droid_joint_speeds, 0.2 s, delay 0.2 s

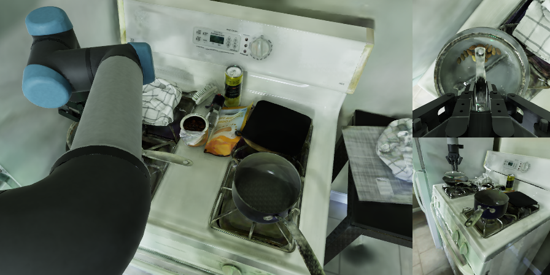R joints -152 -60 78 -108 -90 -14, 546 437 164, 0 -1 -100, 66 -75 0, 15. Camera 147 -2 778, 57 19 -80, 31 -95 0

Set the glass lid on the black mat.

[-0.78, 0.20, -0.29, 0.08, 0.01, 0.60, 1.00]
